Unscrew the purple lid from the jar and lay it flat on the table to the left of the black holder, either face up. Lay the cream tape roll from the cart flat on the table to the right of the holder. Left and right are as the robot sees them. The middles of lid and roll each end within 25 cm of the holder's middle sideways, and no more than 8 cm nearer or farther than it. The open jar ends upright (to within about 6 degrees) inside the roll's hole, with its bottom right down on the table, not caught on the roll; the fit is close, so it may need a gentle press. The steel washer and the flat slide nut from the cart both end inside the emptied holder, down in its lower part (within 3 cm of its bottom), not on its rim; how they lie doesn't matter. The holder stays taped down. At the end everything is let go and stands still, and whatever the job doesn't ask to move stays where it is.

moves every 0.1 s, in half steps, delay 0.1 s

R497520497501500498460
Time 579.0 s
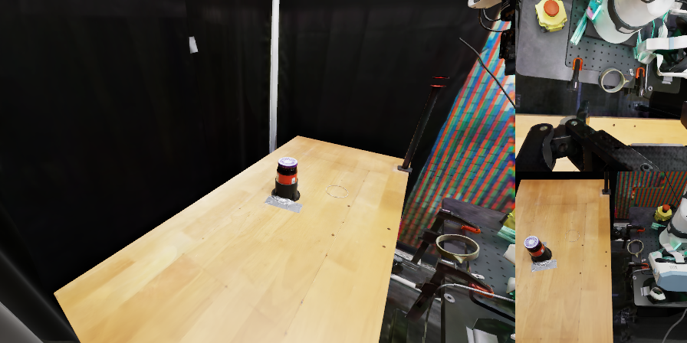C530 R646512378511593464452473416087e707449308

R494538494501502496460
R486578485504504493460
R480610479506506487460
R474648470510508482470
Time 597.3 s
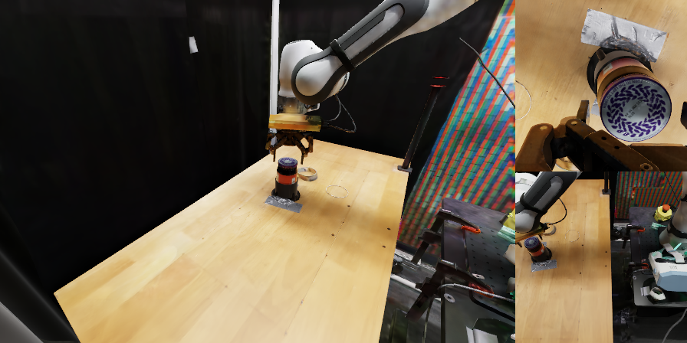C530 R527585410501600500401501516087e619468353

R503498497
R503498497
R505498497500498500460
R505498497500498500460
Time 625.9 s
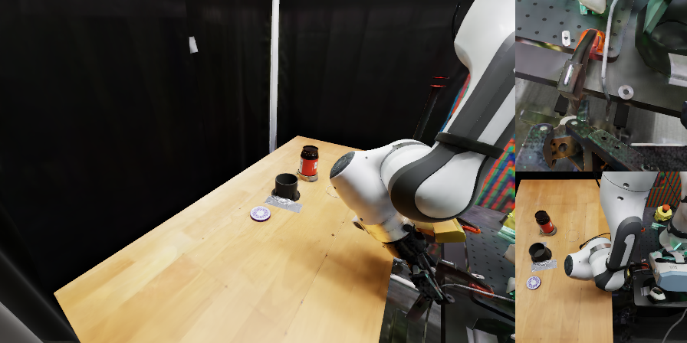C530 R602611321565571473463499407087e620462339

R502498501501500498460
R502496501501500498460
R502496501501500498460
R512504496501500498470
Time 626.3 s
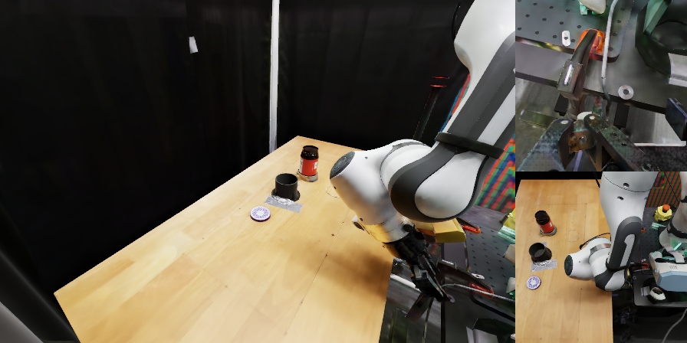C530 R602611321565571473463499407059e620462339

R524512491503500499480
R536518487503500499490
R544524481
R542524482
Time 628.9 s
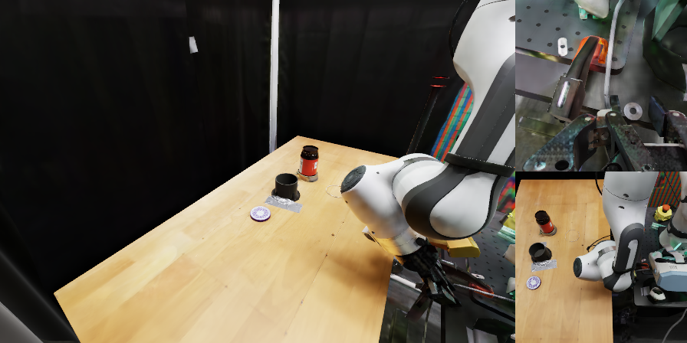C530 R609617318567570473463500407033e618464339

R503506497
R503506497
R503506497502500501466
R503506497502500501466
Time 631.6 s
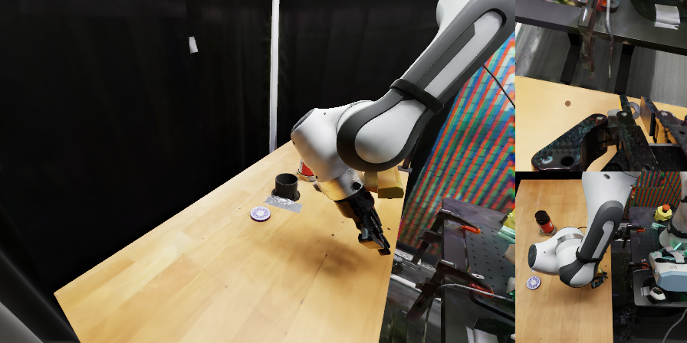C530 R571597341554581476458501409017e621462342

R396430678521514532490
R394432680522514535490
R394436678524512535490
R394436678524510535490
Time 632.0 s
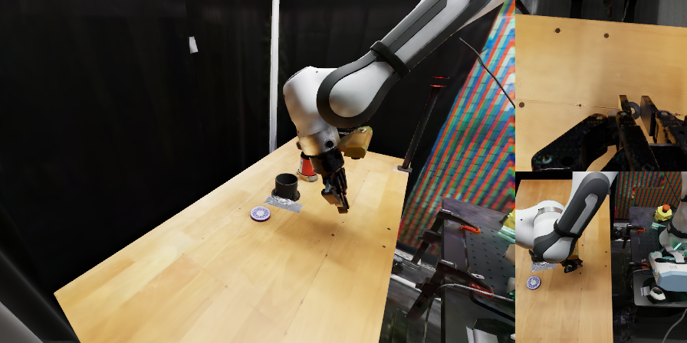C530 R555589366535592482448503415017e624460346

R395438676524510535490
R398440675522510535490
R405446666521508532490
R409454659520508530490
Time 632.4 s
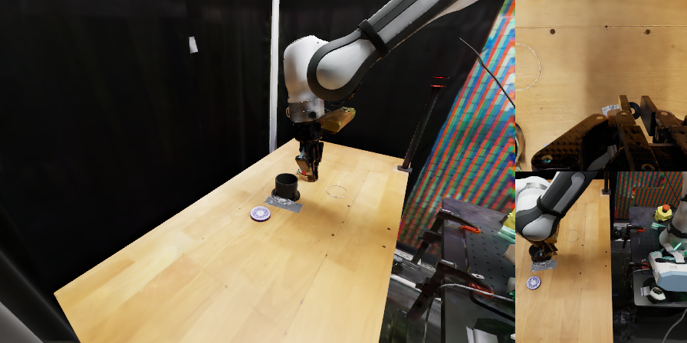C530 R540580389514599492440502420017e625460349

R420494640517504525490
R427530623515504520490
R450572587509500511490
R468598559503498503490
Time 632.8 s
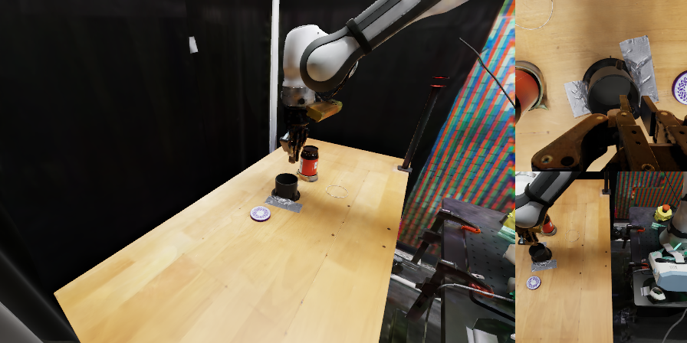C530 R530579405501600499436500423017e624463353

R479606537
R484604528
R487588525
R488576523
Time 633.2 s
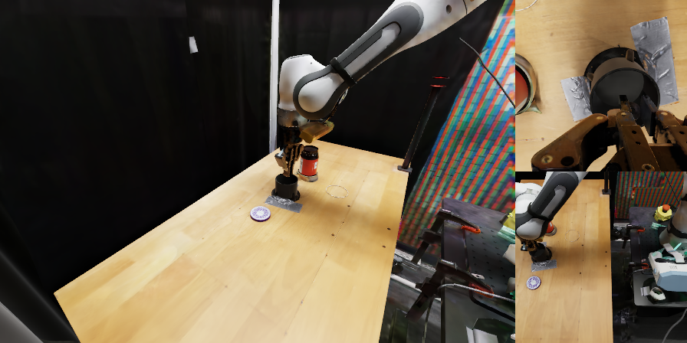C530 R528595408501600501435501424017e617471356

R489556522
R491540520498494499490
R492520518498494499490
R492508518497494501490
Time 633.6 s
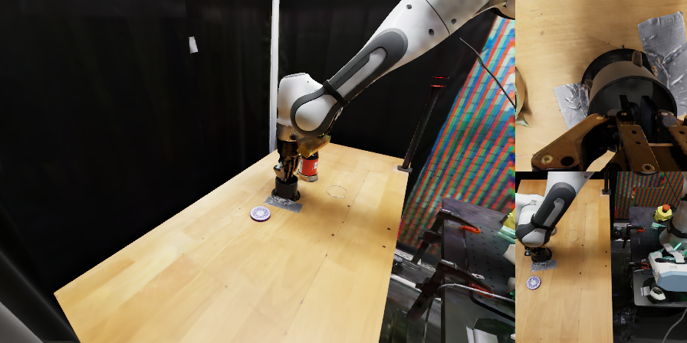C530 R528605409501600501435502424017e614476358

R494500517497494501490
R494498517496494499490
R497498516496494499490
R497498516496494499490
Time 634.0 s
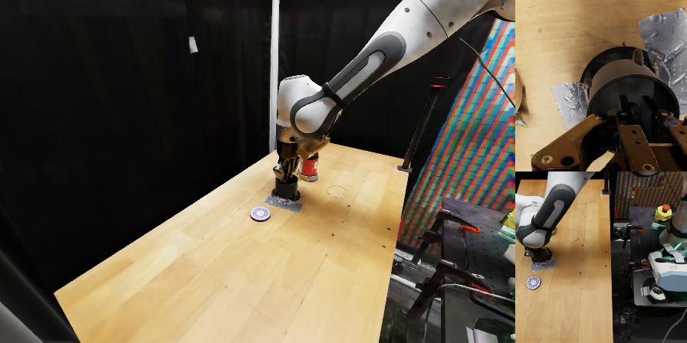C530 R527605409500600502436501423017e614477358

R500500513496496499490
R502500507
hold
hold
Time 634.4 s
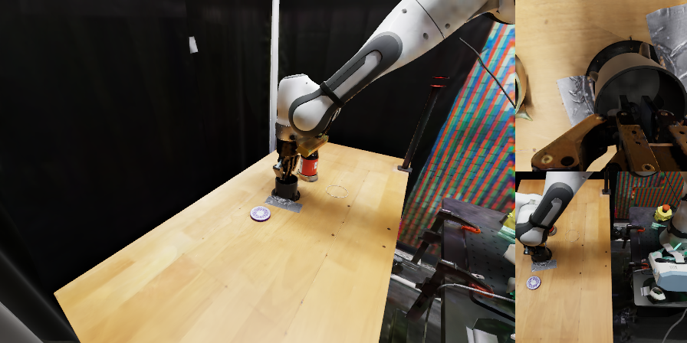C530 R527605411500600501437501422017e614478359

R499500496
R499500496
hold
hold
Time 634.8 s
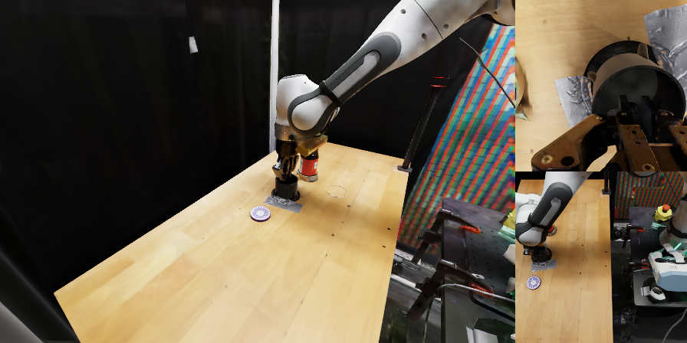C530 R527605411500600500438500422017e613478360

hold
R502498501500500500524
R502498501500500500524
R502498501500500500524
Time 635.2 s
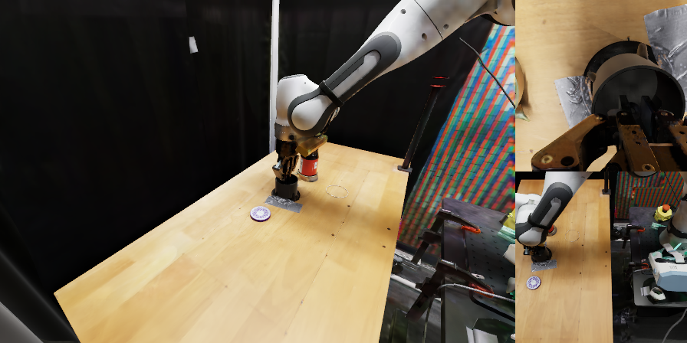C530 R526605411500600500438500422021e613478360

R502498501500500500515
R502478501500500500506
R502460501
R503432499
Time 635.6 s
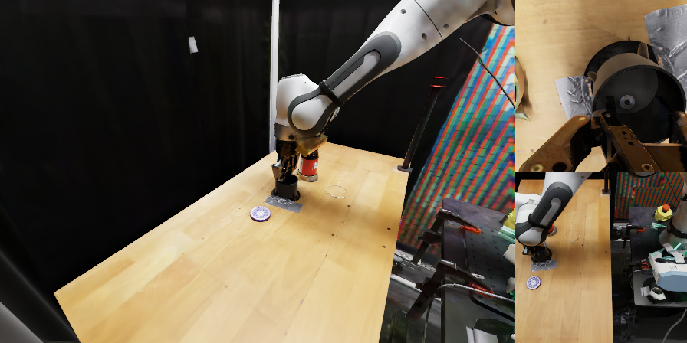C530 R526604411500600500437500422041e614477359

R505408497
R533412484492508497500
R560426472487516496500
R604458453475528494500
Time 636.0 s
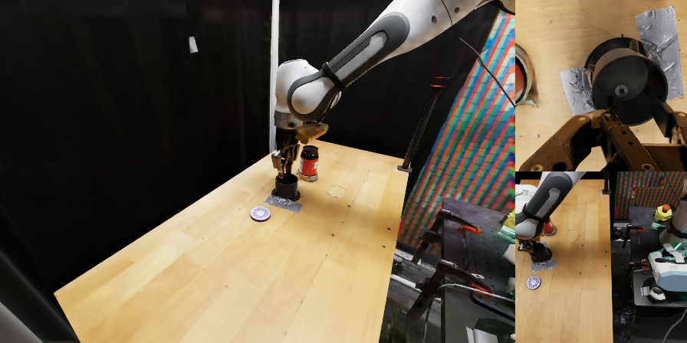C530 R527593410501600497436498423041e618472359

R641482437467536491500
R674496421460546489500
R694500411455550489500
R704496401453554489500
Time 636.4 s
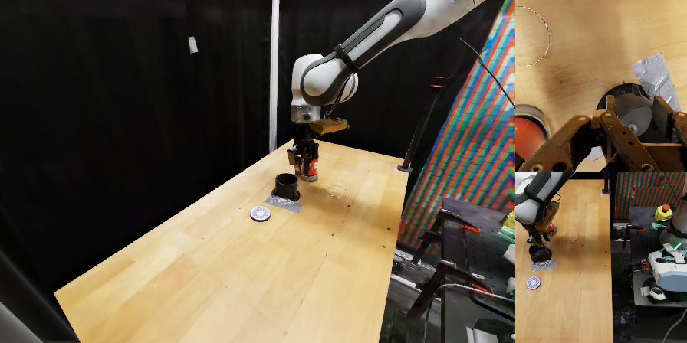C530 R543592404503598480424489436041e624466359

R707492396451556488500
R708490394451554488500
R706490396453554489500
R705490397453554489500
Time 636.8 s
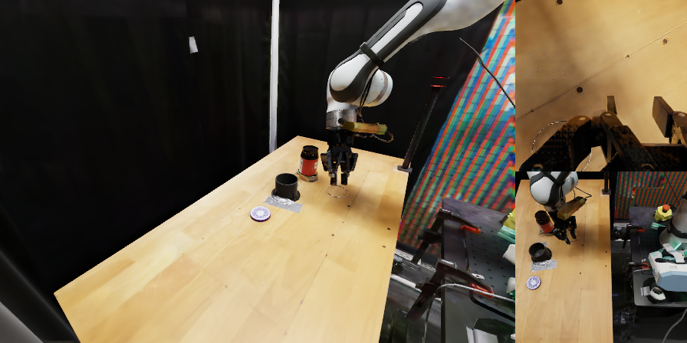C530 R570593391500589454409481464041e636457359

R702492399453554489500
R700492400453556489500
R697494401453556489500
R695494401453556489500
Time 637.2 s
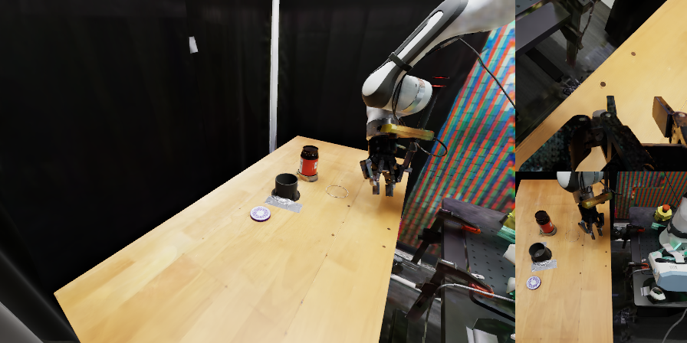C530 R602594377488571431402482499041e647452360

R691494401453556491500
R673500397454554491500
R656506394457552490500
R610522385465542491500
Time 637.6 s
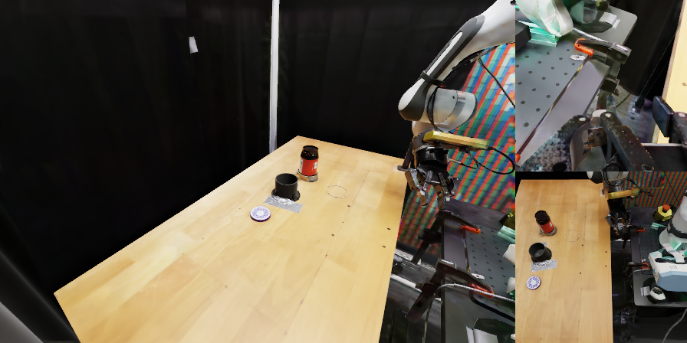C530 R630594363470554421405490529041e655452365

R573538377469534492500
R531548382479520493500
R507558391486510491500
R494558410494504492500
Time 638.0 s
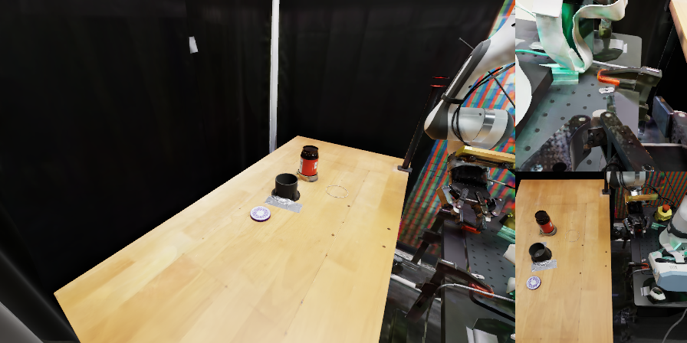C530 R637598349459544420410496544041e657454370

R490554421499500491500
R493544439501498492500
R499534451503496492500
R506524468503496492500
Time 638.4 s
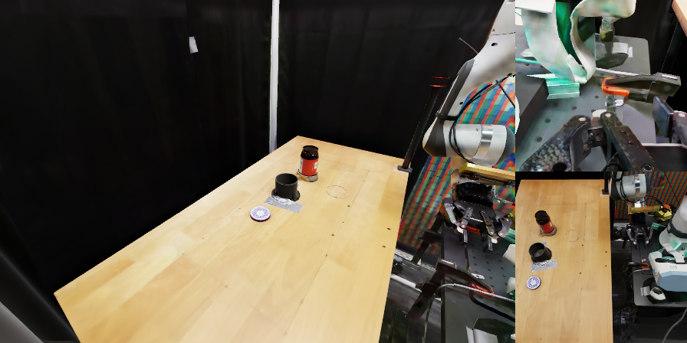C530 R633604339457541420411498546041e651459375

R511516478504496493500
R515512486504498493500
R516510489504498493500
R516510489504498493500
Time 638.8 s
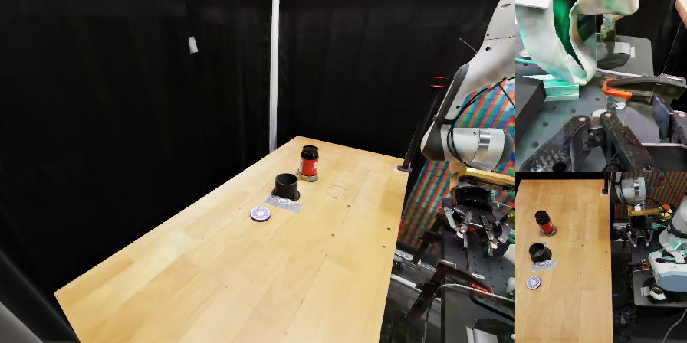C530 R632605338458541419411498545041e650460375

R516510489503498492500
R515506488502498494500
R509504491
R504500495
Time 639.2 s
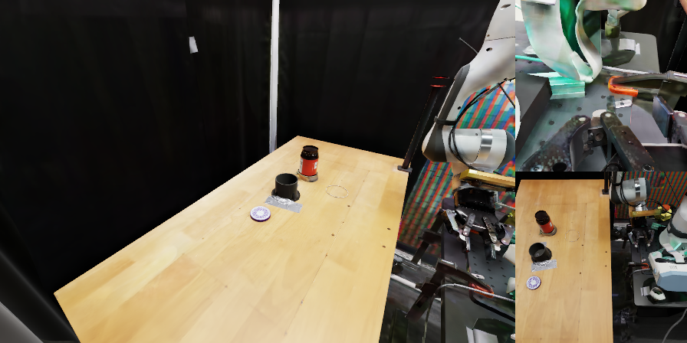C530 R634606336460543419410499544041e649460375

hold
hold
R499498504
R501498504
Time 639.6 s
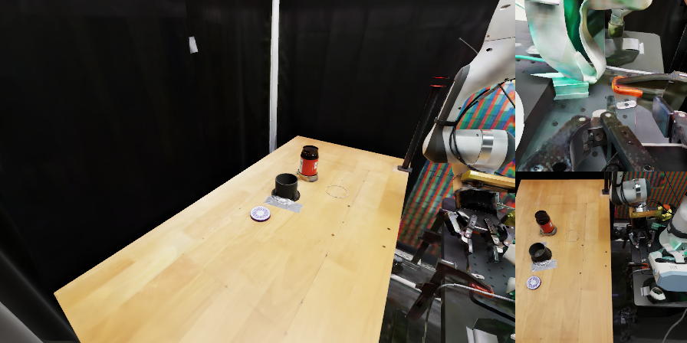C530 R634607335460544419410500544041e649460375

R501498504
R499498504
R499498504
R497498501
R497498501
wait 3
R494504487
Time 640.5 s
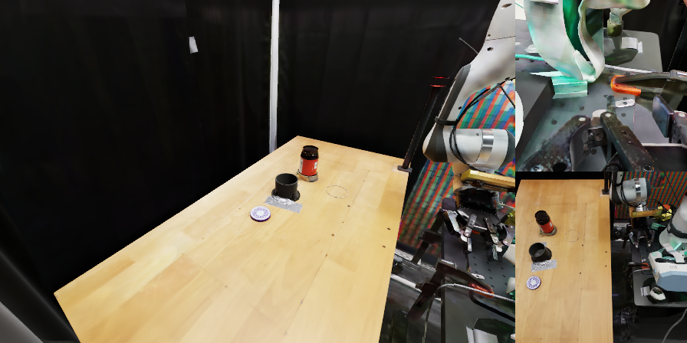C530 R634607336460544420410499544041e649460375

R487510475
R483516463
R482522452
R488524454
R495524458
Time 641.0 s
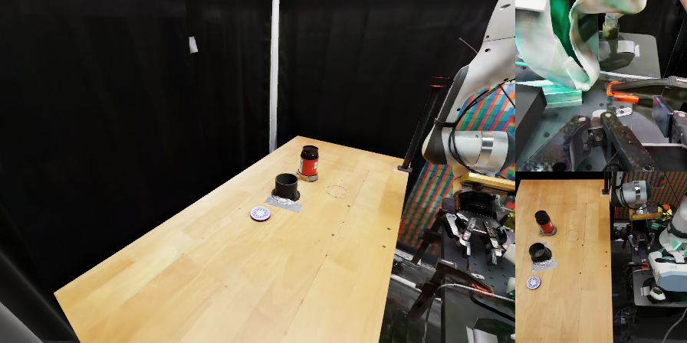C530 R631607332459544420411500546041e647461374

R499522472
R502518482
R504520489
R503524491
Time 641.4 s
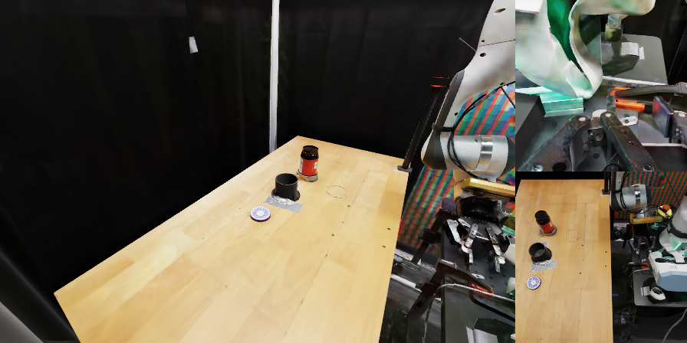C530 R630609329459544420411501545041e645462375

R503528491
R503530491
R501526492
R500524494
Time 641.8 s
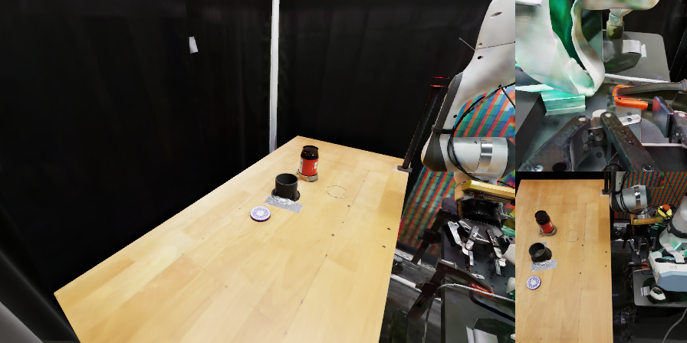C530 R631610329459544420411501546041e645463375

R499520496
R499518497
R499516497
R499516497
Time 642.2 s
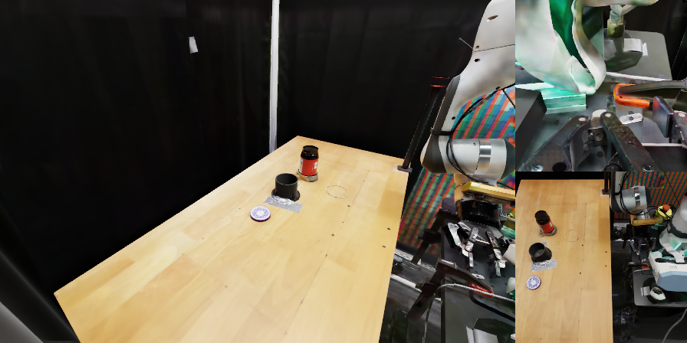C530 R631611328460544420411501545041e644464376

R499514497
R501512498
R501506498
R500502500
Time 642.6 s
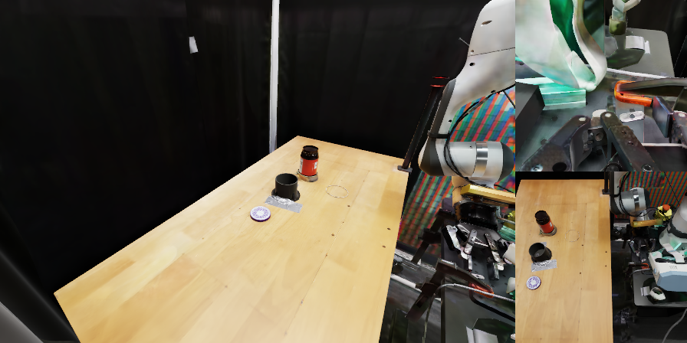C530 R631613328461544419410500544041e643466378

hold
R499496504
R499496504
R499496502
